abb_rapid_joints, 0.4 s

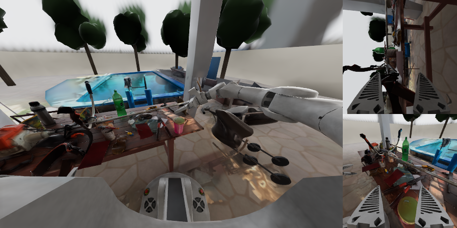R joints -5 -37 -84 -54 56 -14 56, 463 -31 275, 27 79 -54, 94 -33 0, 119. L joints 139 33 -14 -85 47 -7 41, 64 564 30, 96 22 -14, -14 -3 -99, 116. Base. Camera -239 23 634, 86 0 -50, 0 -100 0
T_ROB_R: MoveAbsJ [-5.1,-36.8,-83.7,-53.9,56.2,-14.1,56.1], vmax, fine, tool0;
T_ROB_R: g_MoveTo 118.9;
T_ROB_L: MoveAbsJ [138.6,32.6,-14.1,-84.5,47.4,-6.5,41.2], vmax, fine, tool0;
T_ROB_L: g_MoveTo 116.3;
Set_base [0.0,0.0,0.0];

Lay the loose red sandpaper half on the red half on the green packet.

T_ROB_R: g_MoveTo 119.7;
T_ROB_L: MoveAbsJ [123.8,31.8,-7.2,-67.4,51.0,-9.6,50.9], vmax, fine, tool0;
T_ROB_L: g_MoveTo 95.1;
